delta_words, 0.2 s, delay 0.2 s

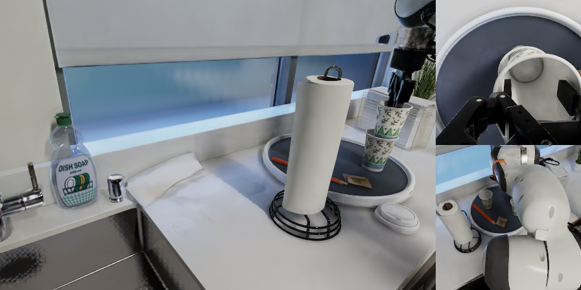R 513 204 764, 3 100 1, -31 2 -95, 52. Camera 416, 2 41 91, 100 -5 0

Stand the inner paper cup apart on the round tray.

R left 48 up 40 away 17 tipnear 1 ccw 1 tipleft 2
